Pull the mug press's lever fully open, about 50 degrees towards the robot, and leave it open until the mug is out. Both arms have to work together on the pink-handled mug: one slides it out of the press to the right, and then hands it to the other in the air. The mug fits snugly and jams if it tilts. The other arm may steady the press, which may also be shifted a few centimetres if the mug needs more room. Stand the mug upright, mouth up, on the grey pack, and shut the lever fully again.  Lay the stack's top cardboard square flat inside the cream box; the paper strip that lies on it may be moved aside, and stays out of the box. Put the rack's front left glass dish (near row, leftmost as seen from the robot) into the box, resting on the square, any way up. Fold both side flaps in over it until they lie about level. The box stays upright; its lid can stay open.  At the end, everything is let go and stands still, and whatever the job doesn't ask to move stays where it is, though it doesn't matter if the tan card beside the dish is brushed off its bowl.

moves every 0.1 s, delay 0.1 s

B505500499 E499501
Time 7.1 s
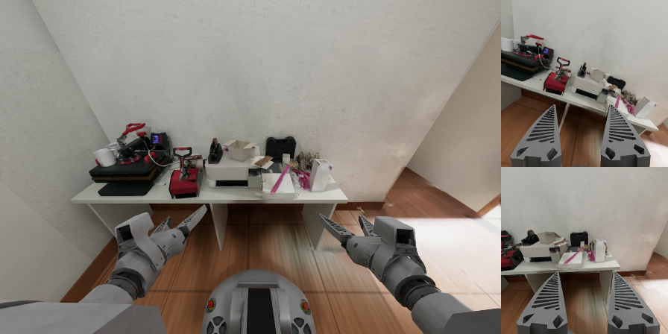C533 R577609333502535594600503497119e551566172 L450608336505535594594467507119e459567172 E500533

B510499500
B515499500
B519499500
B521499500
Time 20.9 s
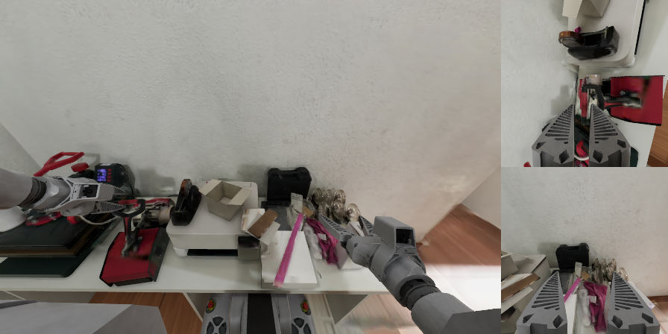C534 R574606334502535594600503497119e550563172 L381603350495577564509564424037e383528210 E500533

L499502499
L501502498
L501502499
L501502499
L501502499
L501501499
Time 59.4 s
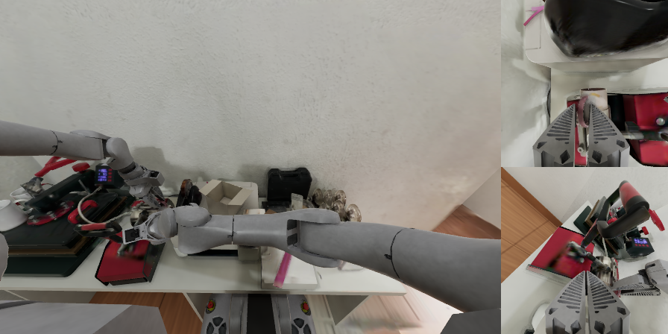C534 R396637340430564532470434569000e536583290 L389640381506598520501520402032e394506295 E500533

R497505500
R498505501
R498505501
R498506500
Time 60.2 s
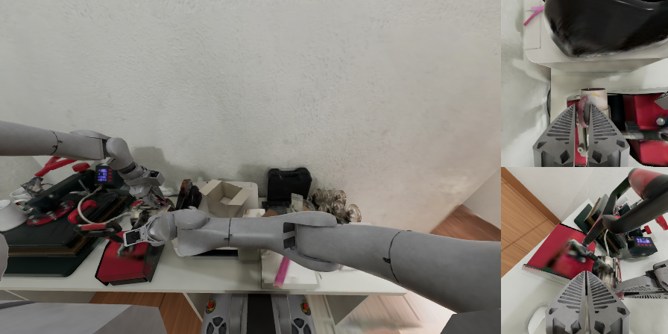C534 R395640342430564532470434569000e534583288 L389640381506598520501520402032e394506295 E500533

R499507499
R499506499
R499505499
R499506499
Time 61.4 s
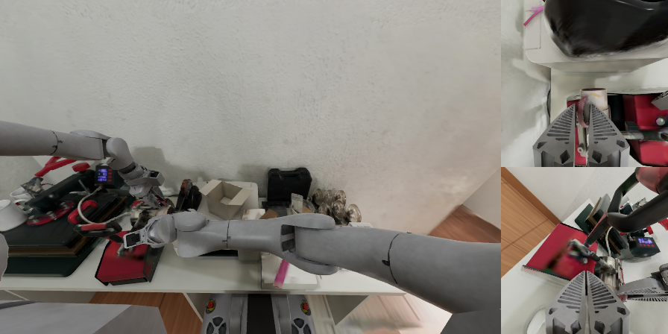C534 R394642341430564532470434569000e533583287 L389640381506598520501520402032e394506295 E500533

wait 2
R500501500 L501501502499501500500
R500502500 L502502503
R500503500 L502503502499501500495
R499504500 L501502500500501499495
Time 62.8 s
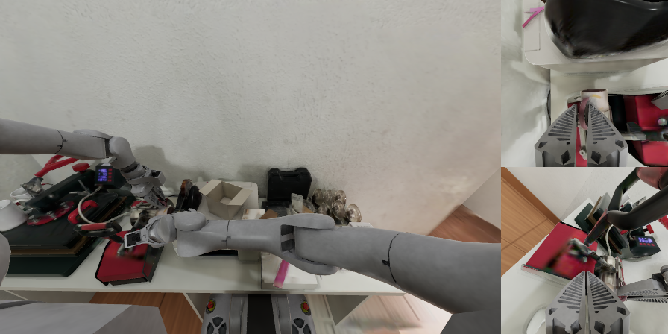C534 R394643342430564532470434569000e533583287 L390640382507598518499519402025e396507297 E500533

R500500500500500500505
R500501500 L500500500500500500495
R500502500 L500501499500500500495
L500501500500500500494
L500500501500500500494
L500500501500500500495
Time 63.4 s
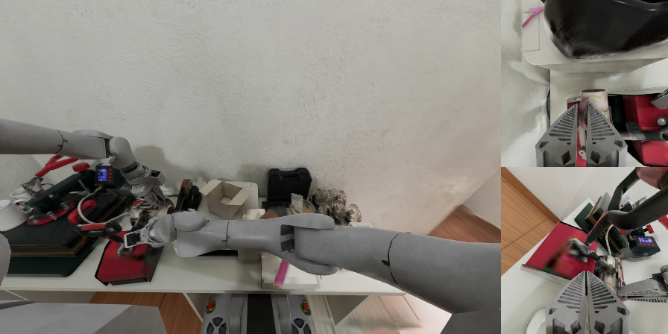C534 R394643342430564532470434569000e533583287 L390640381507598518499518402020e396507297 E500533

L500500500501500500495
L500500500501500500507
hold
hold
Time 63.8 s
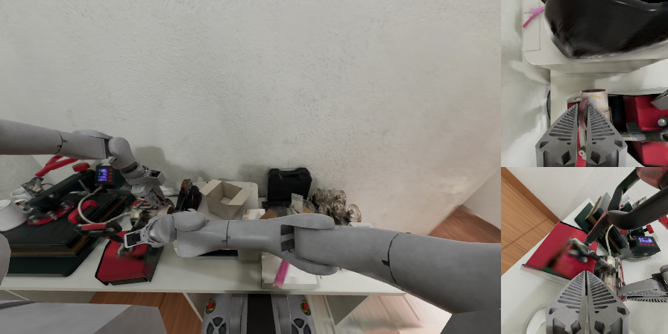C534 R394643342430564532470434569000e533583287 L390640382507598519499519402020e396507297 E500533

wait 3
R500502499 L500499501499500500500
R500502499 L500498501497500500500
R500502499 L502498501
R500502499 L504499502
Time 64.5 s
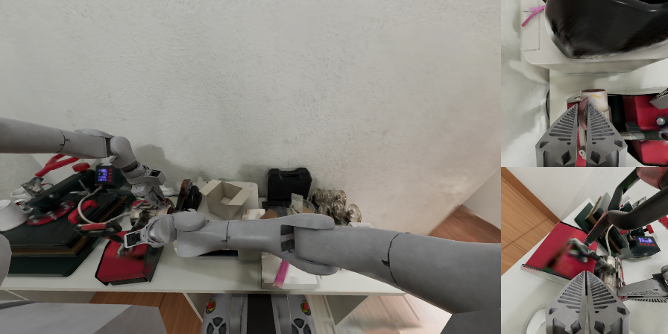C534 R394643342430564532470434569000e533583287 L390640381506598516499516401020e397507298 E500533

R500502499 L506498502
R500502499 L507498502
R500502499 L507498502
R500502499 L506498502
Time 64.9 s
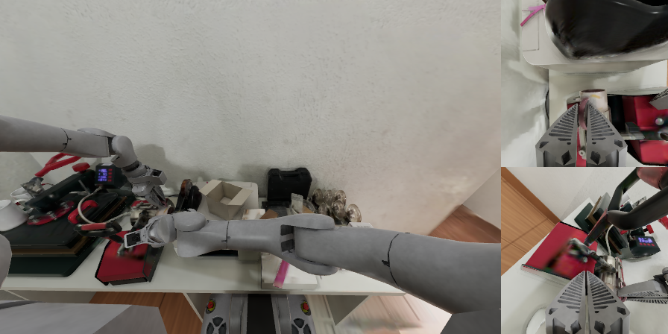C534 R394643342430564532470434569000e533583287 L391640381506599516499516401020e397506298 E500533

R500502499 L505498502
R500502499 L505498502
R500502499 L505498502
R500502499 L504498502
R500502499 L504498502
R500502499 L503498502
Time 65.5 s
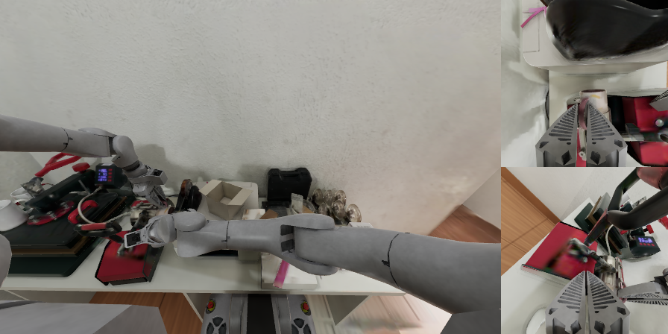C534 R394643342430564532470434569000e533583287 L392640382507598516499516401020e397506298 E500533

R500502499 L500500501
R500502499
R500502499
R500502499
R500502499 L502500501
R500502499 L504500501
R500502499 L503500501
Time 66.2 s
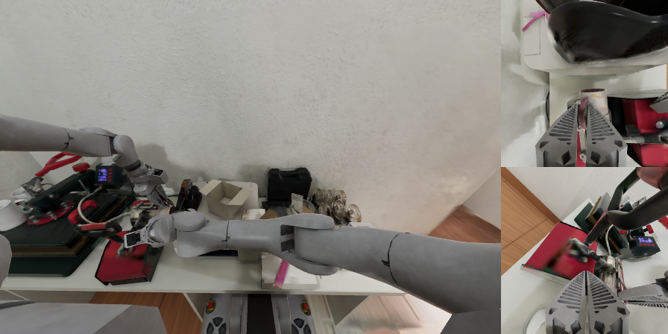C534 R394643342430564532470434569000e533583287 L393640382507598516499516401020e397506299 E500533

R500502499 L501500500
R500502499 L502500500
R500502499
R500502499
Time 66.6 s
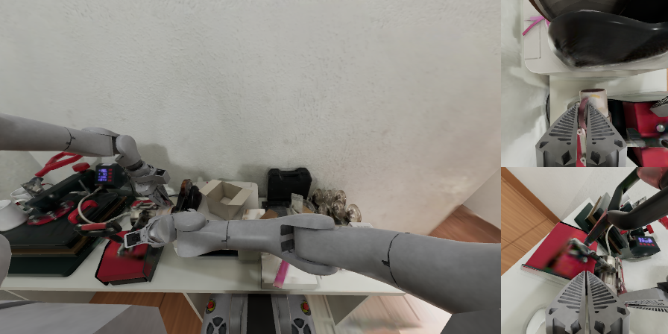C534 R394643342430564532470434569000e533583287 L395640382507598516499516401020e397506299 E500533

R500502499 L498500500
R500502499 L498500500
R500502499 L498500500
R500502499 L498500500
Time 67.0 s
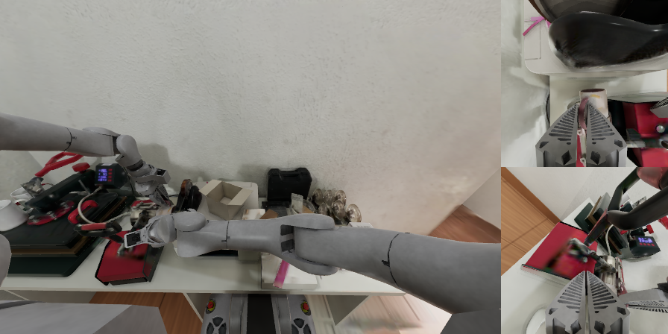C534 R394643342430564532470434569000e533583287 L395640382507598516499516401020e397506299 E500533

R500502499
R500502499
R500502499
R500502499
R500502499 L500500500
R500502499 L502500500
R500502499 L505500500
R500502499 L506500500
R500502499 L507500500
R500502499 L507501500
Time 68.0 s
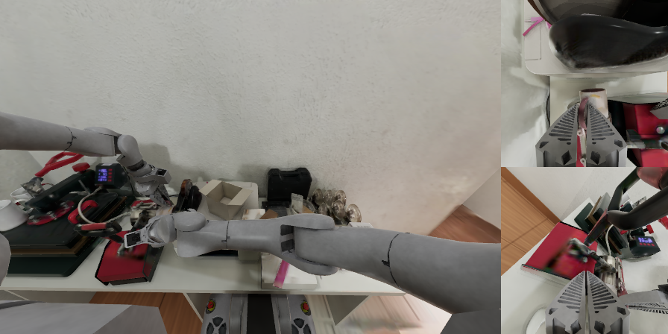C534 R394643342430564532470434569000e533583287 L396640382507598516499516401020e398505299 E500533

R500502499 L507501500
R500502499 L505500499
R500502499 L503500499
R500502499 L502500499
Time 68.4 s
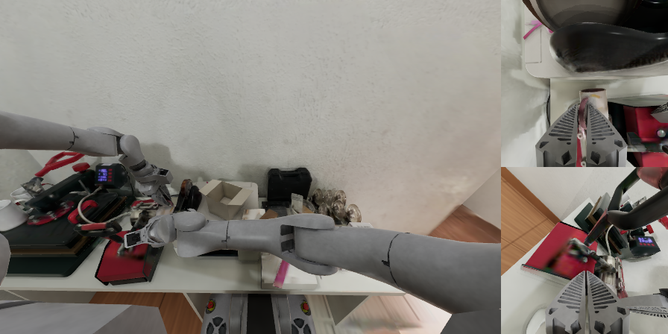C534 R394643342430564532470434569000e533583287 L397640382507598516499516401020e398505299 E500533

R500502499
R500502499
R500502499
R500502499
R500502499
R500502499 L506500500500500500504
R500502499 L510500500
R500502499 L512500501
R500502499 L512499501
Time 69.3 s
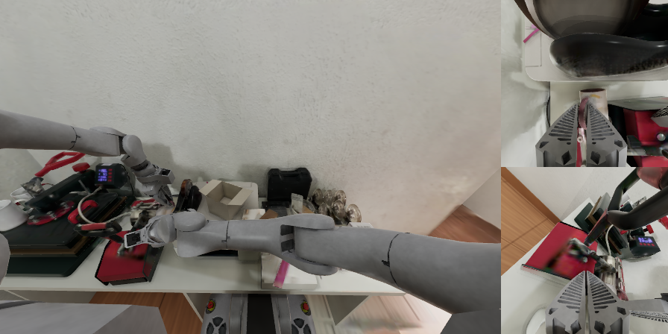C534 R394643342430564532470434569000e533583287 L400640382507598516499516401020e398505299 E500533

R500502499 L510499502
R500502499 L509499503
R504491497 L505498502
R509479495 L502497502
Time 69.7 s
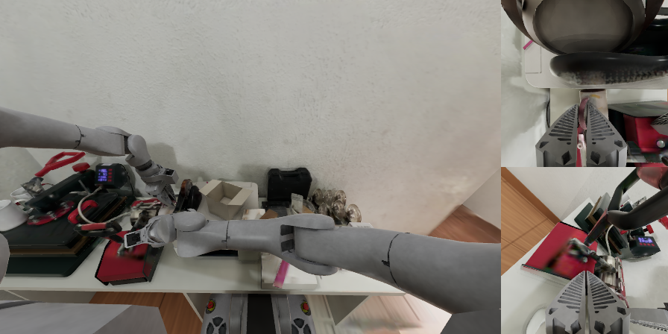C534 R394642341430564531470434569000e534583288 L404640382507598516499516401020e399504299 E500533

R513470497500500501505 L500493501
R515469498500500501505 L500490500
R522467499499499506508 L499483500
R529465501499498510508 L498477499
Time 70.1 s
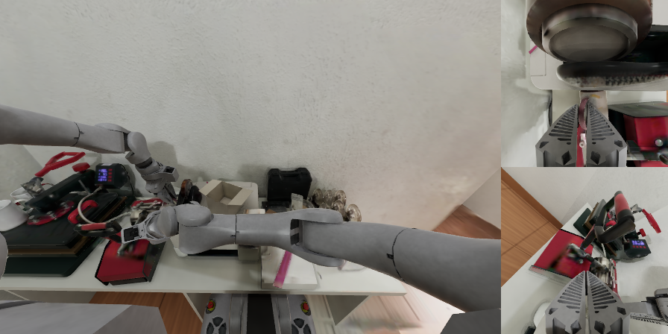C534 R399628339427562530472433569002e543584291 L404636383507598516499516401020e398501298 E500533

R536470502497497512510 L498467500
R537473500496497513507 L498460501
R540477502496498513509 L497453502501502501500
R541479503495499513507 L497451502502504502500
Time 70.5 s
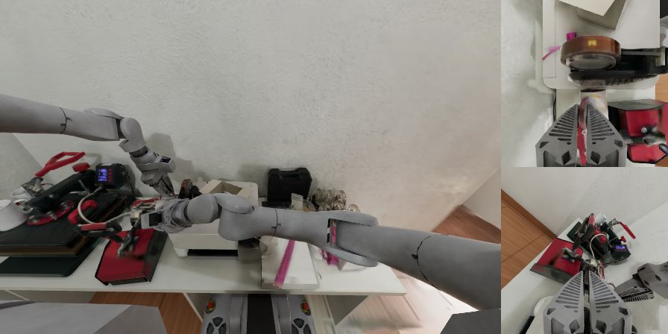C534 R413615340416549525482432571012e562589292 L404621382507599516499516401020e397496293 E500533

R537485504494499512509 L498453503503506504500
R532490504494500510507 L500457503503508504500
R529491504495500509500 L501460502503509505500
R518495501497500505500 L500476501502506503500
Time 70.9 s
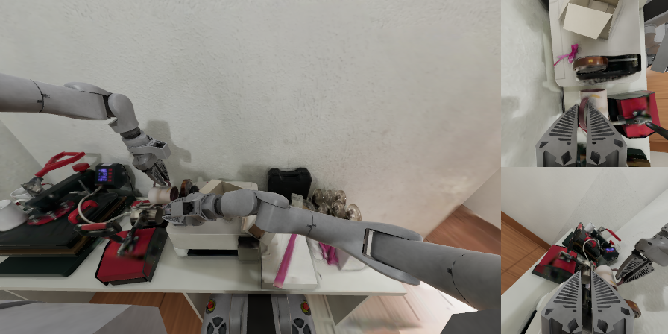C534 R426608342410537522492435576021e577592286 L404605383503598519489519402020e396489287 E500533

R518496502496500504505 L503476502502504502500
R522490504495500507505 L503470501502505502500
R527490506494500508500 L504462502503506503500
R517496502496500504500 L502475502503504502500e504486492
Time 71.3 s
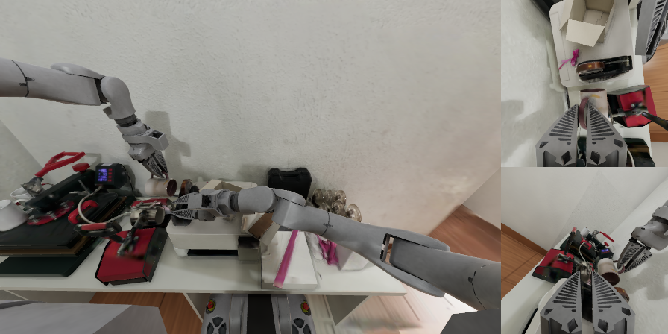C534 R434604345407531520497439580024e585592282 L405594383502598521482521404020e396485283 E500533

R517496503495501504506 L508476502503502500500e505485492
R522491505493501506506 L515469504503502499500
R528491508493501506500 L517463505504502499500
R528492508492501505505 L521468503504502498500
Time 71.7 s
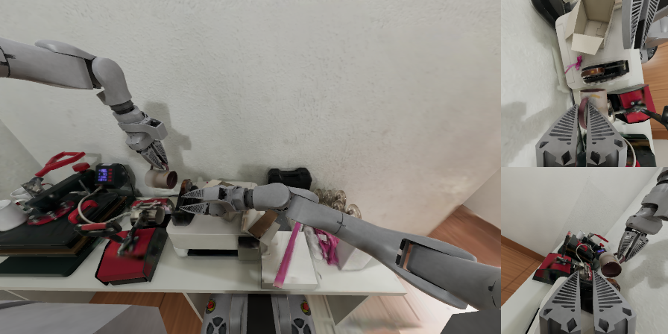C534 R442600347405525519502446584029e590592279 L409583384503597525480525405020e397480280 E500533

R527492509491502505505 L526471503504502496500
R527492510491502505500 L528474503504501495500
R527493510492502505500 L530480503504502496500e505489493
R527492512491502504500 L534484503504504496500e505489495
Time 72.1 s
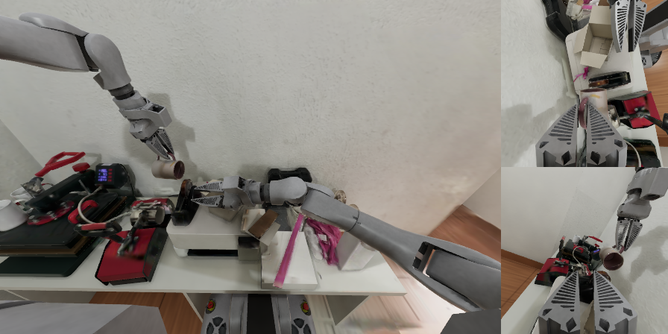C534 R453595352404521519508456589032e596591276 L421574385510595530480531407020e397477276 E500533

R526492511491503504500 L534485503504505496500
R516497507495502502500 L521491502503503497500
R516499506494502502500 L522495502503504498500
R521492510492503503500 L531495502504506497500
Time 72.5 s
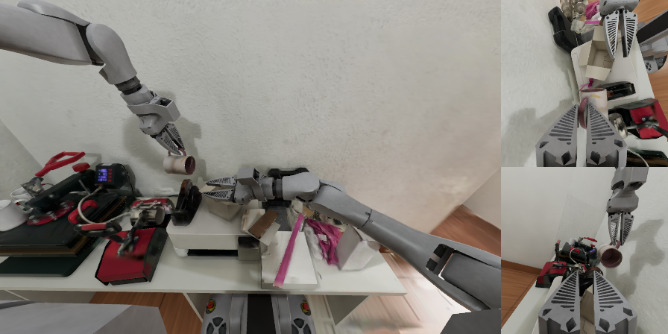C534 R460591355404518520513465593032e600590274 L431570386515593533476536410020e398475275 E500533

R526492514491504503500 L538494502505507496500
R515498507494502502500 L523498501503504498500
R516498507494502502500 L524498501502504498500e505495502
R521493511492504503500 L531498503503505498500e506494503
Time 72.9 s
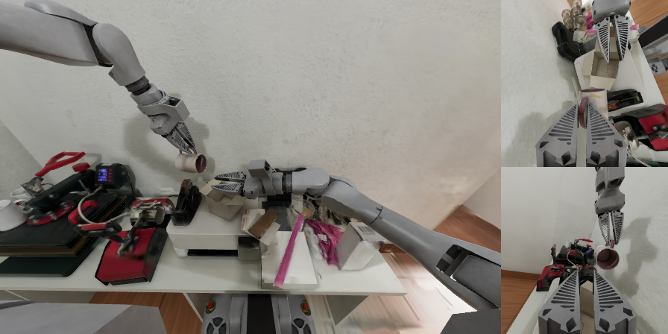C534 R468588360404516522518474595032e602589273 L443568386522591536472541413020e398475275 E500533

R526492515492505504500 L537498502504507498500
R515498507495503502500 L524500500503504499500
R516498508495503502500 L524501500503503499500
R521492511493504504500 L531499502504502498500
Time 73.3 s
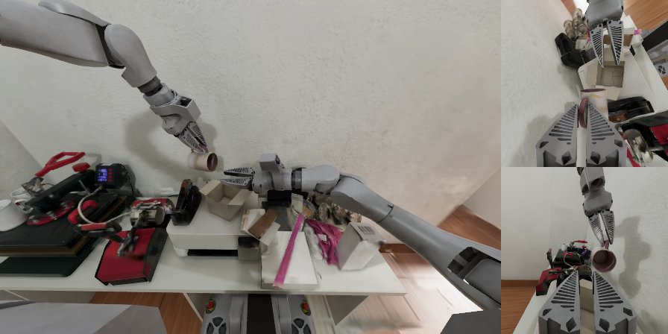C534 R476584364404513526524483596032e605588272 L454567387526588539468546417020e400473276 E500533

R523493513492505504500 L535498502504503497500
R515499508494503502500 L522502501
R513499507496503502500 L518502501501501499500
R513497508496503502500 L518500502502500499500
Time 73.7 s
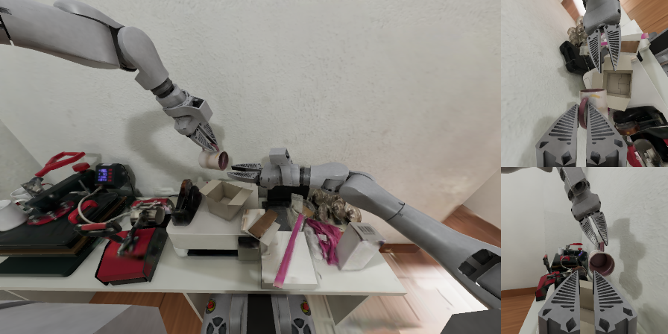C534 R482581368405511529529491595032e607587270 L465566388530586542467550420020e401472277 E500533

R513498507496503502500 L518500501
R511499507497503502500 L514501501501500500500
R509500505497502501500 L511501501501500500500
R507500505498502501500 L509501501
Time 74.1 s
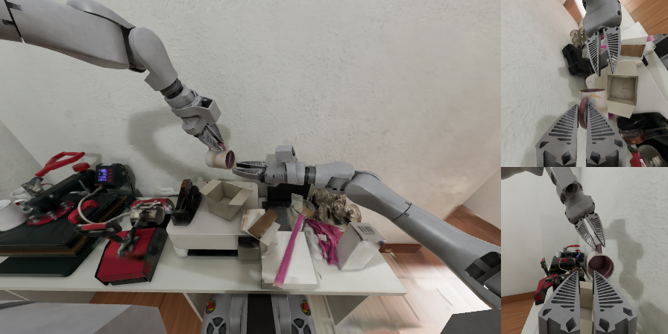C534 R486579370406509532531496595032e608587269 L471566388530585544467552421020e403471278 E500533

R506500504 L508501501501500499500
R505500504498502501500 L506501501e499502502
R505499504 L506501501
R505500503 L505501501501500500500
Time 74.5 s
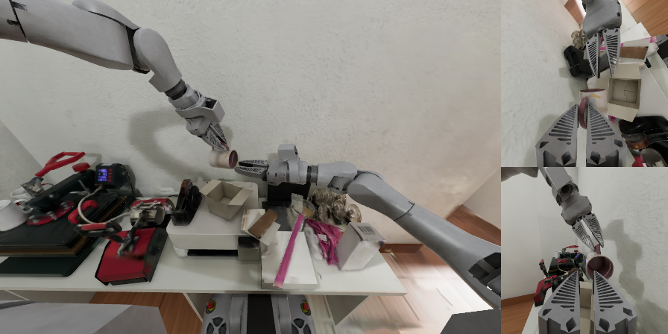C534 R488579371406509533533498594032e608586269 L473566388531584545468553422020e404471279 E500533

R505500503498501501500 L506501501
R504501502 L505500501
R502502501 L502501501
hold
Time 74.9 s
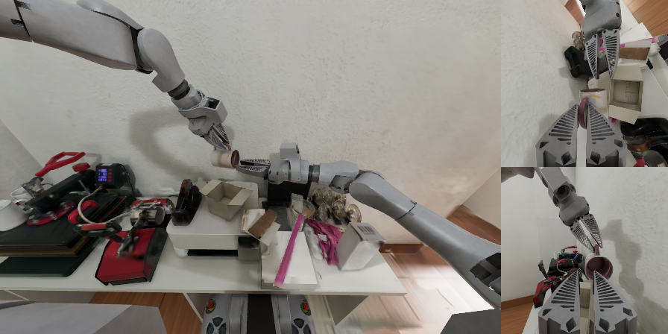C534 R489578372406509534534499594032e608586269 L475566388531584545468554422020e404470279 E500533

hold
hold
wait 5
Le490512502
Le481524504
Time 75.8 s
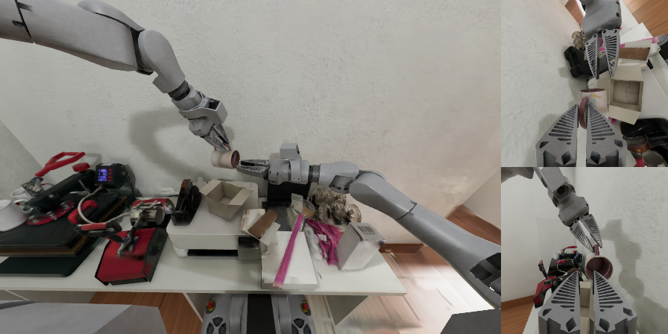C534 R489578372406509534534500594032e609586269 L476565389531583546467555423020e403473280 E500533

L498505498e478532507
L498506498e479535507
L496504499e480538508
L492506499e480542508
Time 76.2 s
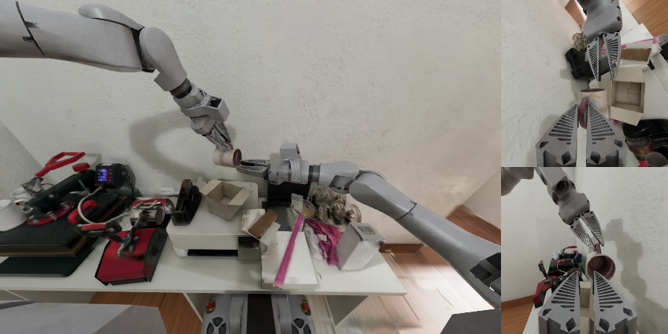C534 R490578372406509534534500594032e609586269 L477565389532583545466555423020e398481282 E500533

L490504501e481545508
L490503501e483547508
L491497503e483552509
L492497502e484560511
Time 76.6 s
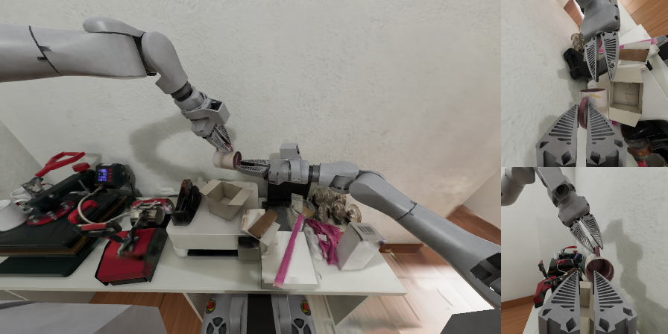C534 R490578372406509534534500594032e609586269 L477566388532584545466554423020e394491286 E500533

L492500501e486567513
L489501501e488572514
L487500502500497499500e489564510
L485500501500496499500e490556506
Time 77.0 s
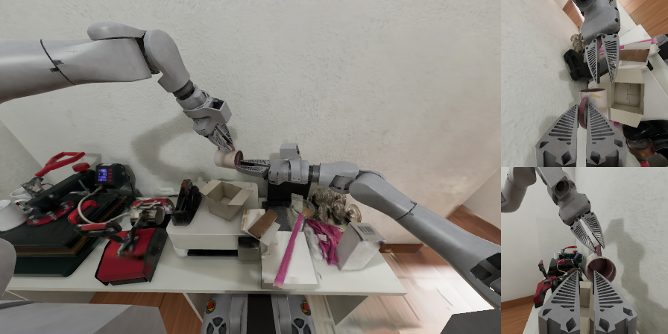C534 R490578372406509534534500594032e609586269 L479566388532584544465554424020e393498288 E500533

L483500501500496499500e490547503
L482501502500495499500e491539500
L481501502500495499500
L482501501500495500500
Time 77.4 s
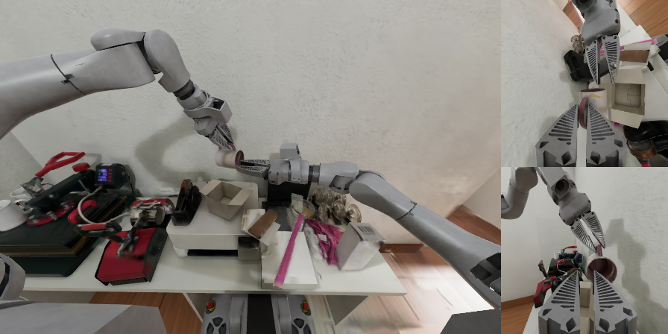C534 R490578372406509534534500594032e609586269 L479567388533584543465553423020e392506291 E500533

L483494503501496500500e495515495
L485490505502496500500e495514496
L485495504502496500500
L484493504502496500500
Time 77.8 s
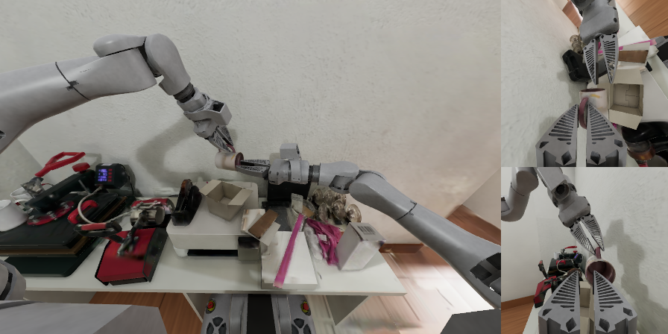C534 R490578372406509534534500594032e609586269 L479568387533584543465553423020e391509291 E500533

L483490505502496500500
L489491504502497500500
L494489504502498499500
L497492502
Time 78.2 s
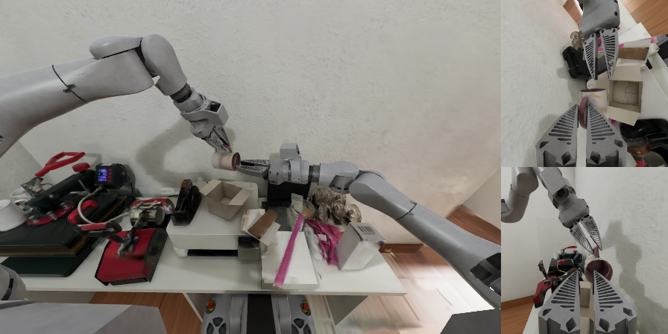C534 R490578372406509534534500594032e609586269 L476567388531584545467553422020e391510290 E500533

L498495501
L499496501
L500497501
L500498501
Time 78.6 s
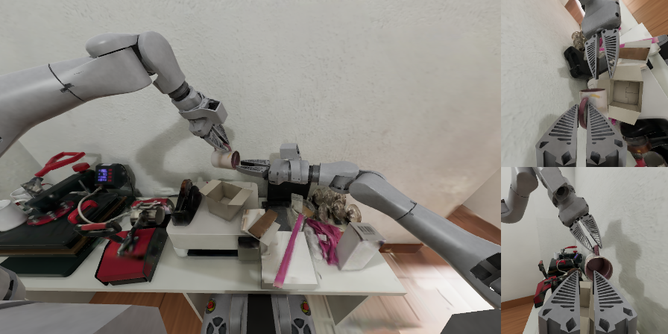C534 R490578372406509534534500594033e608587269 L475566388531584545468554422020e390511290 E500533

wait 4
R489502504500501500500
R479503507501502501500
R481501505
R483498505
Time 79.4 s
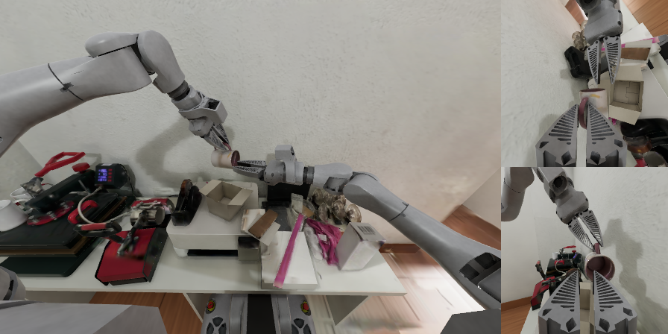C534 R485580374407508535536500593033e605588270 L475566389531584545468554422020e390511290 E500533

R483499506
R484500506
R487499506
R489499505
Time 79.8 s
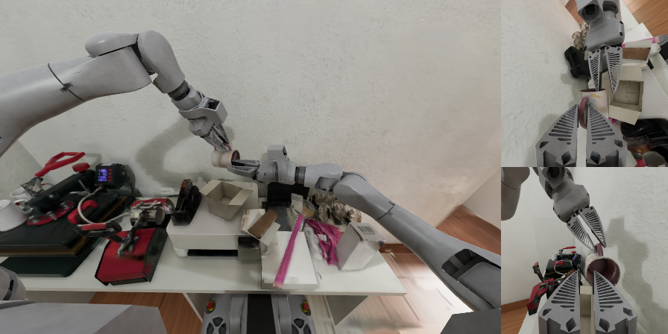C534 R479580376407508535536500593033e601590273 L475566389531584545468554422020e390511290 E500533

R490499504
R493499502
R494499502
R494500502
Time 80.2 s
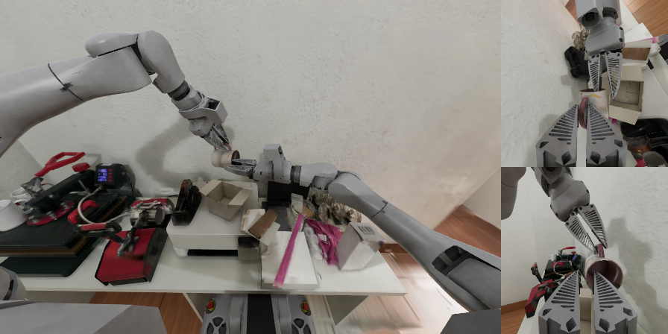C534 R477580377407507535536500593033e599591274 L475566389531584545468554422020e390511290 E500533

R493500502
R493500503
R494500502
R497500501500500500494
